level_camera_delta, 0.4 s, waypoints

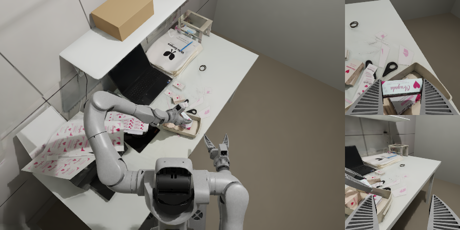R 261 1169 469, 0 38 92, 100 1 0, 119. L 96 1245 638, 54 75 40, 59 0 -81, 85. Camera 1374, 0 89 46, 100 0 0

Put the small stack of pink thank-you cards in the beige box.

L500525498500500500479
